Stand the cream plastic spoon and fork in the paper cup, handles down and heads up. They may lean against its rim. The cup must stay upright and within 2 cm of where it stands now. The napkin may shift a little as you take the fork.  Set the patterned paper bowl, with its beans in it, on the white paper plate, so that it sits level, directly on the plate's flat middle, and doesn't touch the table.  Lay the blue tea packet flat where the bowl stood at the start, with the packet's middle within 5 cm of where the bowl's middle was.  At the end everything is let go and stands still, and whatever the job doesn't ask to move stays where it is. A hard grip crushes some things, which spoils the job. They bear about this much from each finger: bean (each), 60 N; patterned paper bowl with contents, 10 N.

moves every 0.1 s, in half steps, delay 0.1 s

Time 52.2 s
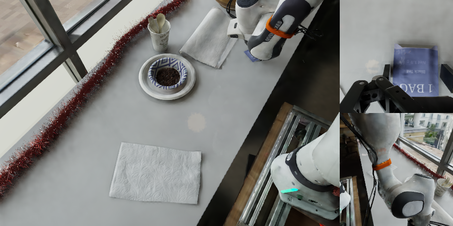C563 R592690417540590519546499411074e579541336

hold
hold
hold
hold
hold
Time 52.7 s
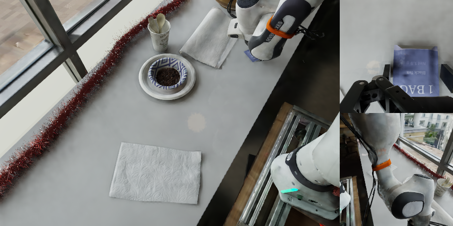C563 R593690417540590519545500411074e579542336

hold
hold
R500500500499500502489
R500500500499500502489
R499498498499500502492
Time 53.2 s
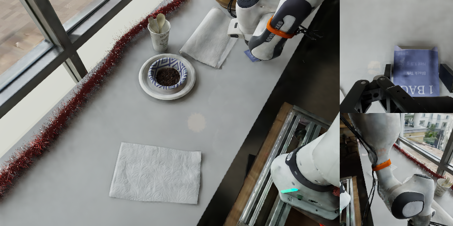C563 R593690418540590520544500410067e579541336

R500498492
R500498492
R500498492
R500498492
R500498492
R500498492
R500498492
R482468475
R465438458
R442418435
R427404417
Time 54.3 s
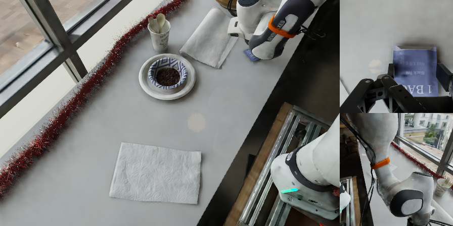C563 R591687416538590520545501410063e580539333

R421416405
R424432402
R435450409
R440468414497504497500
R441482416497504495500
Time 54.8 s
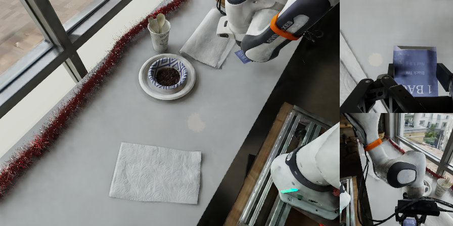C563 R577676403537590521546502411063e584531319

R442490421497506495500
R439494418499506496500
R436496419499506496500
R440494422499504496500
R440494422499504496500
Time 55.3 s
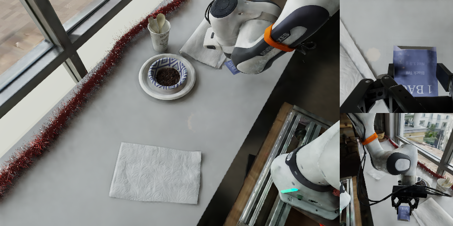C563 R565676390537591520546501411063e584529314

R440492422499504496500
R441492425499506496500
R440492422499506496500
R440492422499506496500
R443494425502504494500
